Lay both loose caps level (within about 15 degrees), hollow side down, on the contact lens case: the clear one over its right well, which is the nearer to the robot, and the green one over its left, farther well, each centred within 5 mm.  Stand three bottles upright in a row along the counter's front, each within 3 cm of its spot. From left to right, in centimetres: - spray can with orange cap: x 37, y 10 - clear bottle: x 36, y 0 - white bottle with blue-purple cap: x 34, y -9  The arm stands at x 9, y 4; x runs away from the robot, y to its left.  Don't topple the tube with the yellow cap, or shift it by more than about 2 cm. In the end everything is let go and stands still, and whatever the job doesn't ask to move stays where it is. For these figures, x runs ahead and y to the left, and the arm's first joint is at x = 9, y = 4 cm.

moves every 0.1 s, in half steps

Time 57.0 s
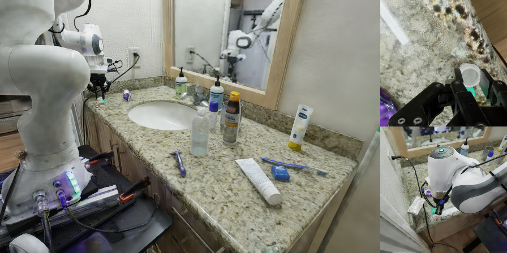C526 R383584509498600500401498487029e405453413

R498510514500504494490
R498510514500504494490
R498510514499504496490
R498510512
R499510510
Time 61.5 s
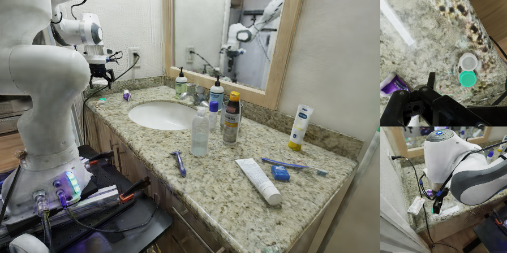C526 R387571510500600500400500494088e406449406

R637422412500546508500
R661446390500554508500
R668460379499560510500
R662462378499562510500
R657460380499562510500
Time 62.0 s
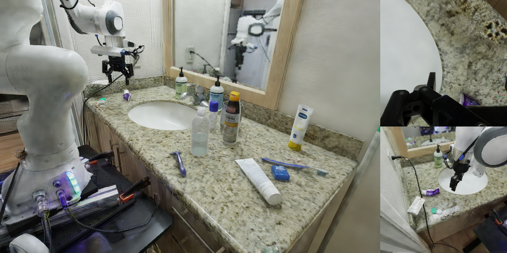C526 R418562493495600500403495525088e412441388

R652458385499562510500
R651456389499562510500
R650456391497562510500
R651456393497562510500
R653456396497562510500
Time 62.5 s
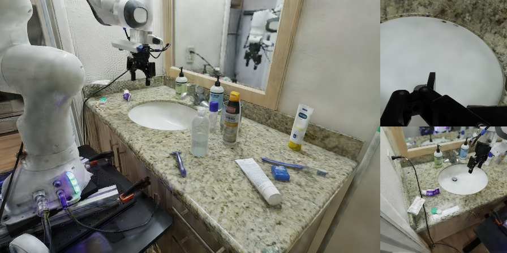C526 R449555473490599501419491558088e415439372

R652458400495562509500
R653458402495562511500
R654458404493562510500
R659456408493562510500
R664454414491562510500e531502514
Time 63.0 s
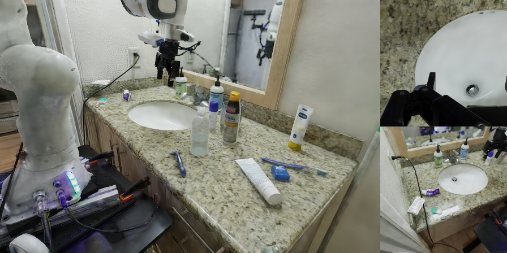C526 R478548453484599504446488584088e416439366

R667454417491562510500
R673458419487562509500
R679462418484562510500
R684466418483560509500
R680474423482558511500
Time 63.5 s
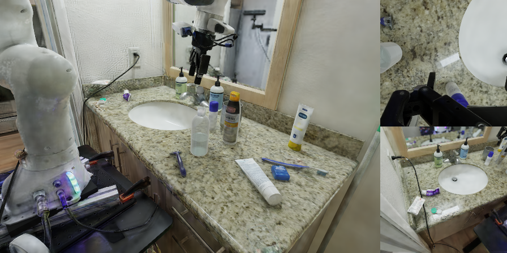C526 R507540434480598507480489597088e423440369

R676482428482558511500
R661492438482552511500
R650502447484546510500
R625508460484538510500
R607512470487532509500
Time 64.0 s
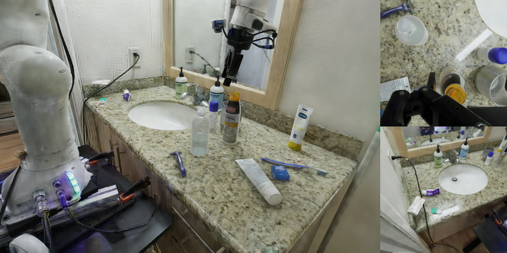C526 R531538420476597507509495600088e435444380

R582512483489524507500
R563510492490520505500
R544506501493514504500
R529502507495510503500
R520500508497508503500
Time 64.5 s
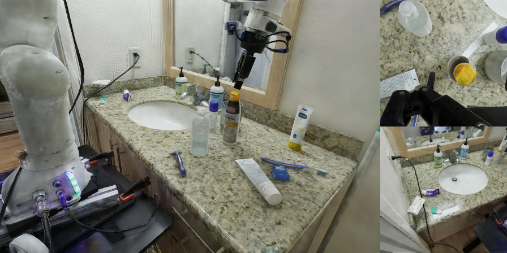C526 R539539418475597505516499599088e442447385

R517500507498506501500
R515500507498506501500
R515502505498506501500
R513502506
R509504505
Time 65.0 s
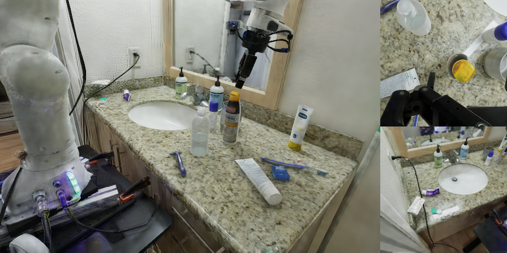C526 R540539418475597505518500598088e443448386

R505504504
R501502504
hold
R498496501
R496496499
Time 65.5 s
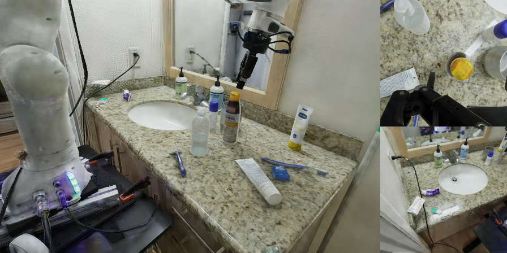C526 R541540419475597504519501598088e444449387

R496498499
R496498499
R496498499
R496498499
R496498499
R496498499
R496498499
R496498499
R496500499
R496502499
R496502499
R496504499
R496502499
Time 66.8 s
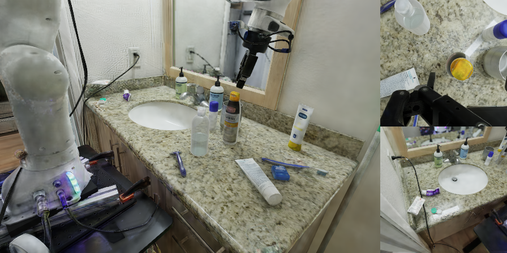C526 R541539419474597505519500598088e444449387

hold
R498508499
R501514498
R499536498
R501554498
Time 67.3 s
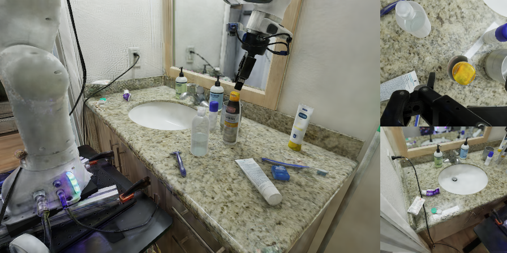C526 R540540418473596505519501598088e444448387

R502572499
R502582499
R507580498
R509574498
R513558500
